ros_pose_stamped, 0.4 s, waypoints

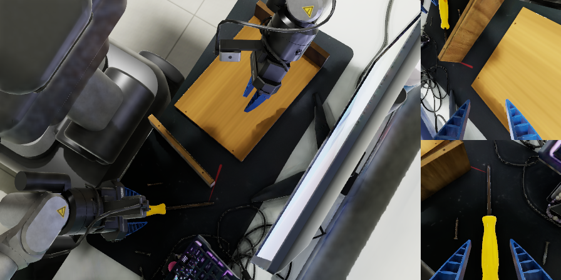R 222 -147 59, 45 35 -82, 61 -79 0, 49. L 300 175 112, -9 -63 -77, -45 72 -53, 43. Camera 385 -123 1209, -10 16 -98, 85 52 0
right_pose: {position: {x: 0.2215, y: -0.1474, z: 0.0593}, orientation: {x: -0.904, y: -0.306, z: -0.282, w: 0.097}}
right_gripper: {position: 0.0493}
left_pose: {position: {x: 0.3002, y: 0.1752, z: 0.1115}, orientation: {x: 0.203, y: -0.919, z: 0.317, w: 0.119}}
left_gripper: {position: 0.0434}

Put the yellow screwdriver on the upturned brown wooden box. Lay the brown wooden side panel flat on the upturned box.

right_pose: {position: {x: 0.2216, y: -0.1474, z: 0.0593}, orientation: {x: -0.904, y: -0.306, z: -0.282, w: 0.097}}
right_gripper: {position: 0.0498}
left_pose: {position: {x: 0.2656, y: 0.0906, z: 0.1031}, orientation: {x: -0.042, y: -0.972, z: 0.163, w: 0.165}}
left_gripper: {position: 0.0447}
